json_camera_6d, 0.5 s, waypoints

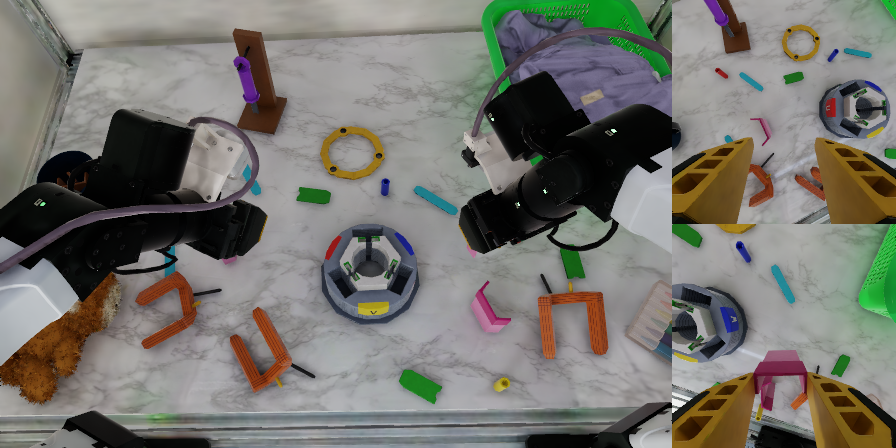R 202 1 618, -6 23 97, 91 -38 15, 45. L -132 -16 607, 30 -9 95, 90 37 -25, 59. Camera 696, -5 -45 -89
{"right": {"position": [0.202, 0.001, 0.618], "rotation": [-0.405, -0.894, 0.189, 0.912, -0.382, 0.148], "gripper": 0.045}, "left": {"position": [-0.132, -0.016, 0.607], "rotation": [0.329, -0.926, -0.185, 0.897, 0.367, -0.245], "gripper": 0.059}}

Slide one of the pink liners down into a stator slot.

{"right": {"position": [0.081, -0.032, 0.608], "rotation": [-0.089, -0.976, 0.197, 0.996, -0.093, -0.010], "gripper": 0.000}, "left": {"position": [-0.132, -0.016, 0.607], "rotation": [0.329, -0.926, -0.187, 0.897, 0.368, -0.246], "gripper": 0.059}}
